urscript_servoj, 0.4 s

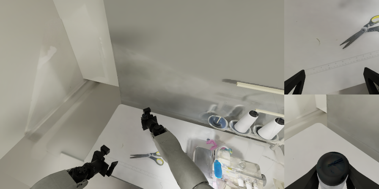R joints -18 3 23 57 -3 -10 2, 722 61 186, 82 37 -44, 42 -91 0, 36. L joints 10 63 -59 -100 51 7 -6, 456 256 172, 61 -42 -67, -57 -82 -1, 88. Torso joints -122. Base. Camera 155 60 975, 71 2 -71, 0 -100 -2
servoj([-0.3100, 0.0585, 0.4084, 0.9899, -0.0481, -0.1803, 0.0410]) # right
rq_move(152) # right
servoj([0.1830, 1.0962, -1.0356, -1.7406, 0.8955, 0.1219, -0.0979]) # left
rq_move(5) # left
set_torso([-0.122])
set_base([0.000, 0.000, 0.0000])

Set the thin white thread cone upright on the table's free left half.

servoj([-0.4043, 0.1061, 0.4919, 0.6633, -0.1066, 0.0304, 0.0178]) # right
rq_move(255) # right
rq_move(2) # left
set_base([0.000, 0.000, 0.0014])
